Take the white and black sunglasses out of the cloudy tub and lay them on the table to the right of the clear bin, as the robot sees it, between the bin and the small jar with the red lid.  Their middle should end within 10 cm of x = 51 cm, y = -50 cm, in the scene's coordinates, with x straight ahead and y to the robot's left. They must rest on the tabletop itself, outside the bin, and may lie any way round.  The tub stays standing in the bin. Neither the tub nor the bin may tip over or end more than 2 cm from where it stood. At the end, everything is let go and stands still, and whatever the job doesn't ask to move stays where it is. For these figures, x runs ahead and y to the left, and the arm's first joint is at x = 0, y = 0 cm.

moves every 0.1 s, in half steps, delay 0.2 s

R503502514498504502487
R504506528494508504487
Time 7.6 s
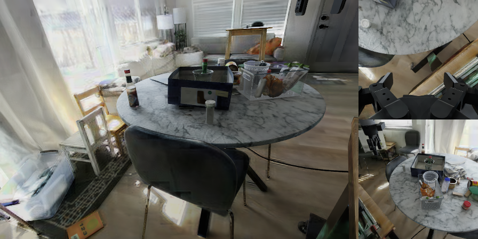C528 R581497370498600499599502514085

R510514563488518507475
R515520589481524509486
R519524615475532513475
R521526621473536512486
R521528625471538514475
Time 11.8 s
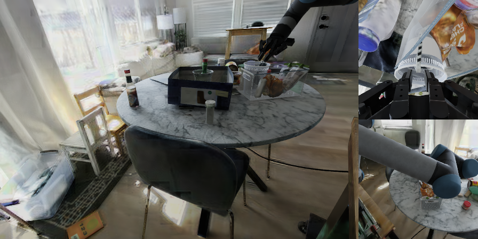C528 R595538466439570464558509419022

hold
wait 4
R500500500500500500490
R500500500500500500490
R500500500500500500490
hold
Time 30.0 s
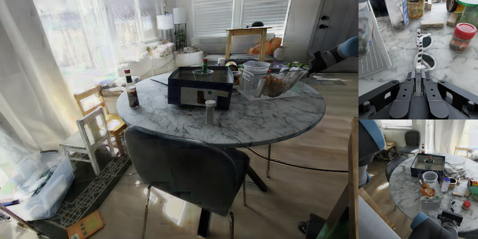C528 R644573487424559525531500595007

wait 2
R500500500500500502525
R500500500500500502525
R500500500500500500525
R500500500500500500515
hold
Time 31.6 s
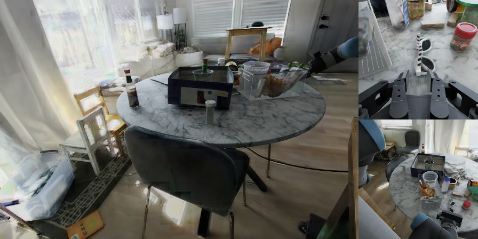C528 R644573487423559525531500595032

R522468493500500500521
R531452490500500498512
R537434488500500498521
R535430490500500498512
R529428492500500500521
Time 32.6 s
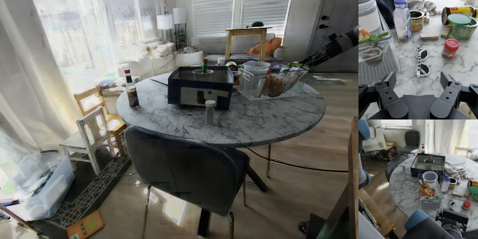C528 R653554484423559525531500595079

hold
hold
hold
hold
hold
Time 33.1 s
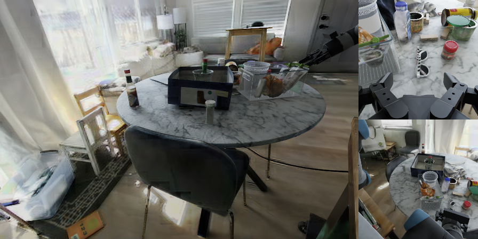C528 R654553484423559525531500595085

hold
hold
hold
hold
hold
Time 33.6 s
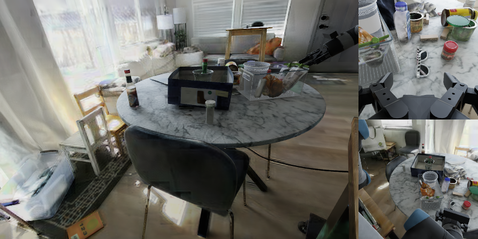C528 R654553484423559525531500595085

hold
hold
hold
hold
hold
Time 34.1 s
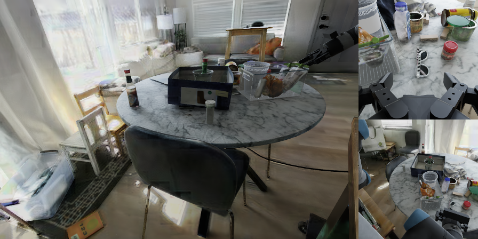C528 R654552484423559525531500595085

done
